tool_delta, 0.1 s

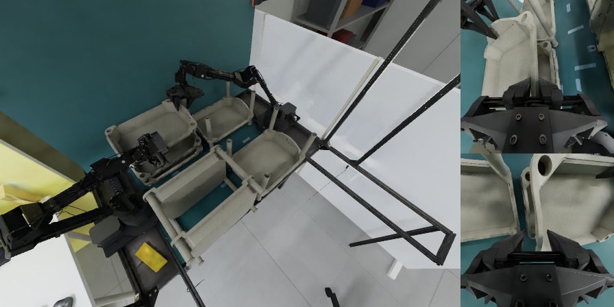R -247 603 693, -22 96 -18, -73 -28 -62, 50. L -303 647 477, 28 61 74, 54 54 -65, 15. Camera 867, 0 83 56, 100 0 0

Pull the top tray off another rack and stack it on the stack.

R506505500497501498501 L500500500500500500485
